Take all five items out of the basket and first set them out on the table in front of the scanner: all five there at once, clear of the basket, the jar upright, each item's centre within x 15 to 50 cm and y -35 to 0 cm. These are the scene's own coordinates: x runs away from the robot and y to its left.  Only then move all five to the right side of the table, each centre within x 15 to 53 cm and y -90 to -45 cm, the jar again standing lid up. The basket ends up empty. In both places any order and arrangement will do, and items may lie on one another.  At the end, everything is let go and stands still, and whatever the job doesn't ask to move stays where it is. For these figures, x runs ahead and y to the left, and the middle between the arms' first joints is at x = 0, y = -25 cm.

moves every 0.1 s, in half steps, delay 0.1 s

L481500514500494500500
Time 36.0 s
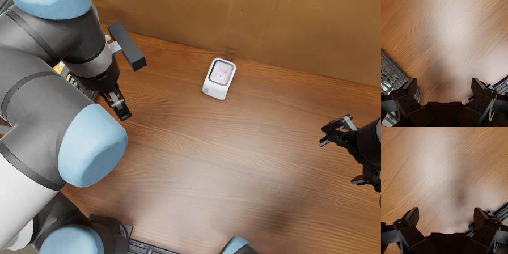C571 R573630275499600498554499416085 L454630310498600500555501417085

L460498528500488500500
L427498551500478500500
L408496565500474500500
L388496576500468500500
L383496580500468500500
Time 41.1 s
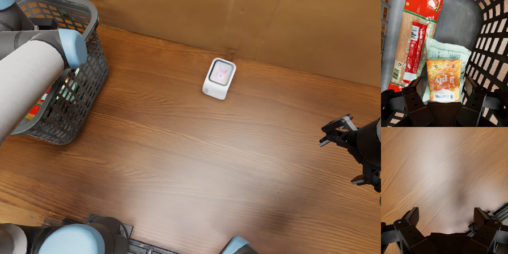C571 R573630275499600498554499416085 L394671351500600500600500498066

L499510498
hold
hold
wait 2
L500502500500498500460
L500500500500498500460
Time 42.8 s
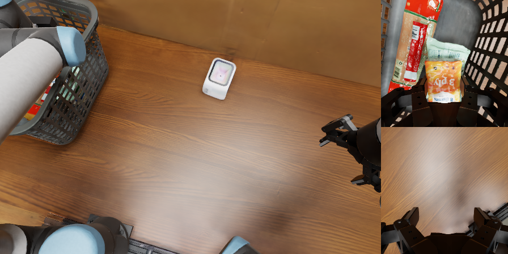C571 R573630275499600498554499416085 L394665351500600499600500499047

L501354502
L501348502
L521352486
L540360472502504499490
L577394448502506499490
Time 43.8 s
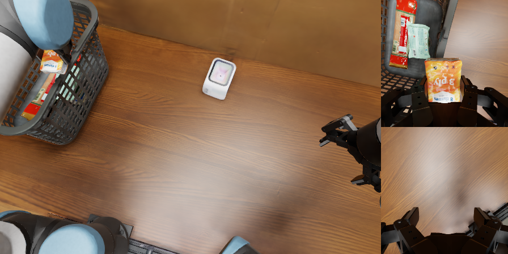C571 R573630275499600498554499416085 L422625331499600499600500491047

L614548417502508499490
L613554419500508500490
L609562422500506500490
L607566423500506500490
L605570423
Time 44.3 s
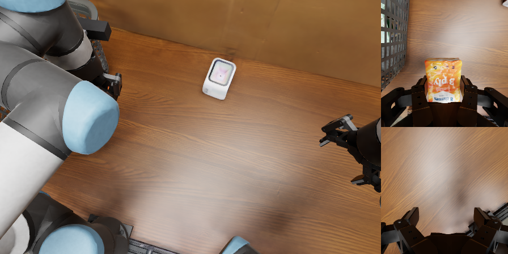C571 R573630275499600498554499416085 L446636315499600499599501486047

L604572426502506499490
L602576426502506499490
L602578426500506500490
L602578426499504498490
L603578428499504498490
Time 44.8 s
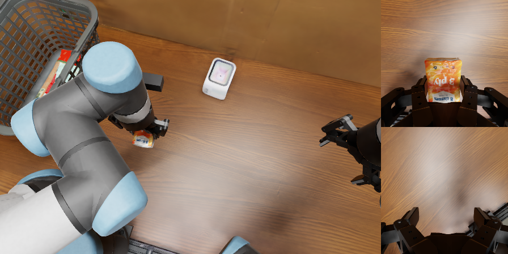C571 R573630275499600498554499416085 L472656296499600499598501481047

L603580428500506500490
L600580427
L602580426500506500490
L600580427
L600584427500506500490
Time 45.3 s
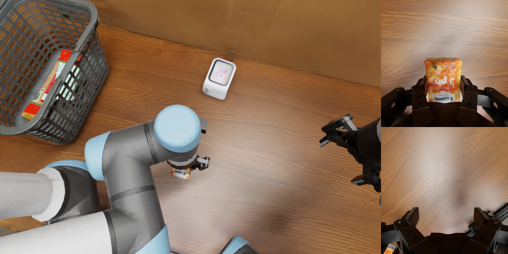C571 R573630275499600498554499416085 L495674279500600500597500477047

L596586428
L583590440500504500490
L569590450
L543582467
L527570478500502500490
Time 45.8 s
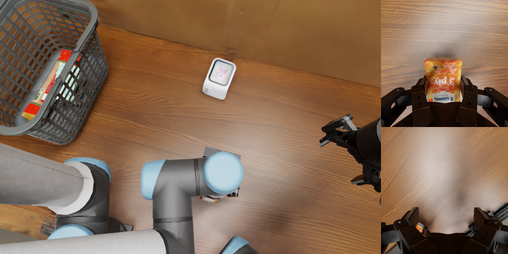C571 R573630275499600498554499416085 L514695266500600500597500475047

L510552491
L505542496
L500530500
L500526500
L500512500
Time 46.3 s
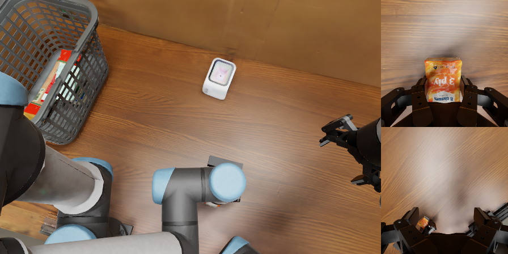C571 R573630275499600498554499416085 L515704265500600500597500475047

L500504500
hold
hold
hold
L500500500500500500538
L500500500500500500538
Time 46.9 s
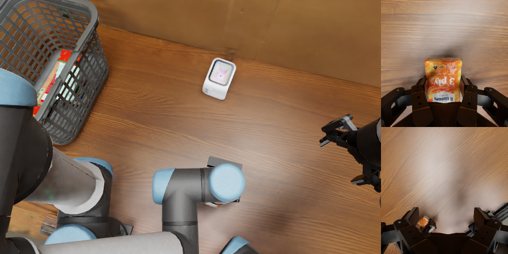C571 R573630275499600498554499416085 L515705265499600500597500475047

L500498500500500500538
L500498500500500500529
L500476500500500500516
L500452500
L478422517
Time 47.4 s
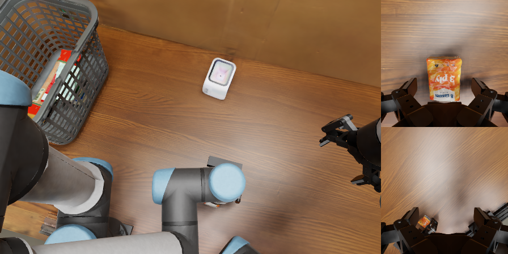C571 R573630275499600498554499416085 L514701265499600500597501475085

L455410533
L426408556501498498500
L412414566
L402420573499496498500
L400422573
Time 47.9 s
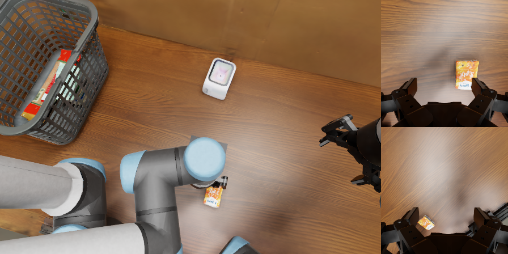C571 R573630275499600498554499416085 L498682277500600500597500476085

L402422573499498498500
L402422573501498498500
L402422573
L402422573499496498500
L402420573
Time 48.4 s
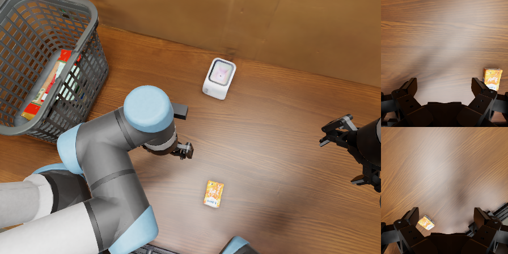C571 R573630275499600498554499416085 L475664293501600500597499477085

L400420573
L399422571499498498500
L399424571
L398428574499496498500
L397430576
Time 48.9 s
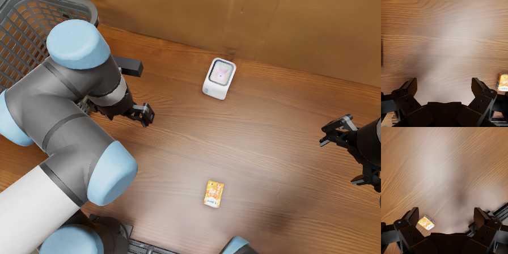C571 R573630275499600498554499416085 L452646310502600499598498479085

L393436577499496498500
L392440575
L391448578499496498500
L389452578
L386460581499496498500
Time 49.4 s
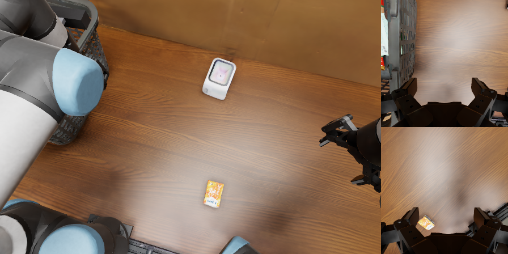C571 R573630275499600498554499416085 L427633328504600499598496482085

L384468582499496496500
L384484584499494496500
L382494584499494498500
L389524578499494498500
L394548575
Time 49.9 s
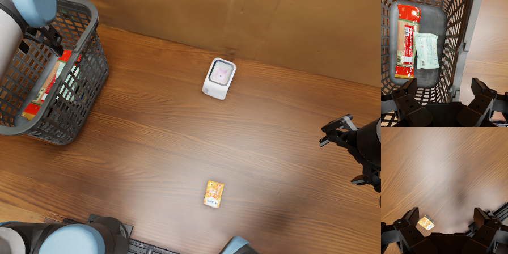C571 R573630275499600498554499416085 L401630347506600499599494485085

L428594549
L459620530499498498500
L493628504
L503616497
L510590491
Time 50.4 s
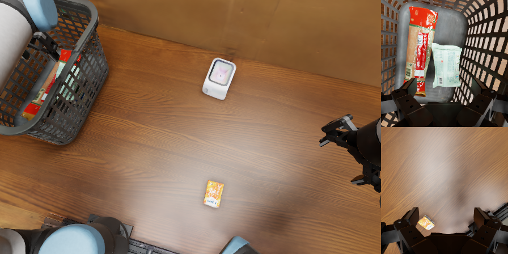C571 R573630275499600498554499416085 L392655353507600499599493487085

L509574493
L507552494
L505544496
L504524499
L502512499
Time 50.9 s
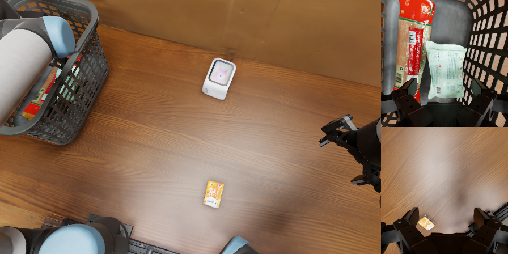C571 R573630275499600498554499416085 L393666352507600499599493487085

hold
hold
L504524499
L506544498499498496500
L506554498
L504546499
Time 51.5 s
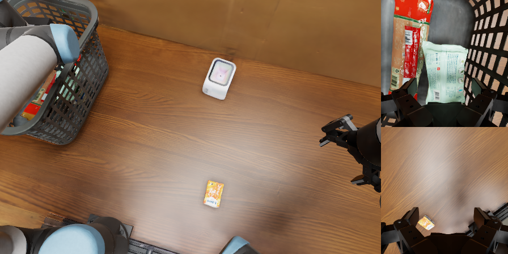C571 R573630275499600498554499416085 L394673352509600499599491488085

L502536499
L502528499
L500514500
L500506500
hold
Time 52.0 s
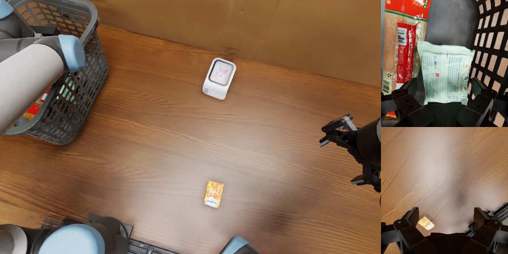C571 R573630275499600498554499416085 L394678352509600498599491488085

hold
L500500500500498500460
L500500500500498500460
L500500500500500500460
L500500500500500500460
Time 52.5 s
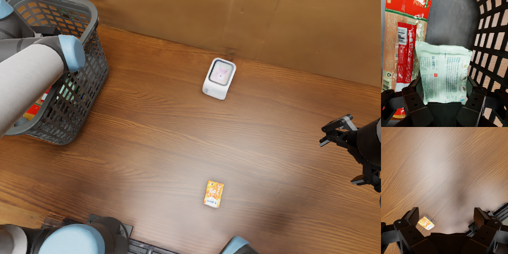C571 R573630275499600498554499416085 L394678352509600499599491488060

L500500500500500500460
L500500500500500500460
L500476500500500500460
L498452501
L495410504
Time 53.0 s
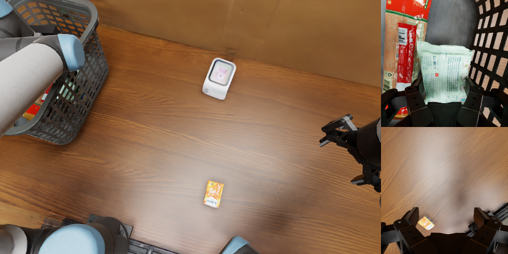C571 R573630275499600498554499416085 L394675352509600498599491488060

L491384505
L487360506
L485354506
L489350505
L496350501
